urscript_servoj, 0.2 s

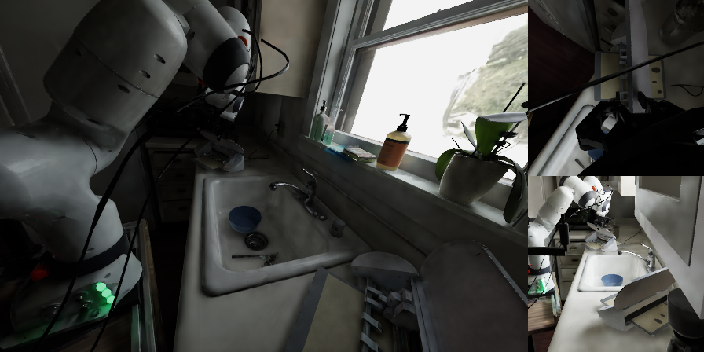R joints -23 41 71 -107 -25 138 129, 502 478 208, -2 44 -90, 97 24 10, 46. Camera 120 -421 441, 56 71 -42, 81 -58 11
servoj([-0.3968, 0.7118, 1.2307, -1.8718, -0.4448, 2.4095, 2.2500])
rq_move(122)

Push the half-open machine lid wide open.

servoj([-0.3895, 0.7183, 1.2278, -1.8622, -0.4468, 2.4102, 2.2504])
rq_move(121)
